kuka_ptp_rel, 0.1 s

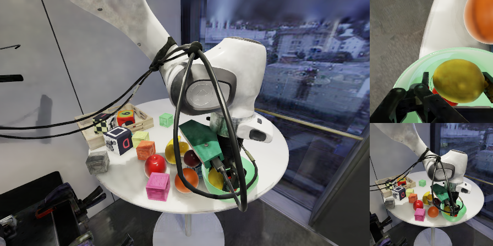R joints -16 24 -11 -116 8 138 -8, 527 -268 52, -3 2 -100, 39 92 0, 68. Camera 255 -418 399, 60 63 -48, 72 -69 -1

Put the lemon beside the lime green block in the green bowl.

PTP_REL {A1 0.06, A2 -0.13, A3 -0.01, A4 -0.27, A5 -0.16, A6 0.43, A7 -0.05}
GRIP(74.6)
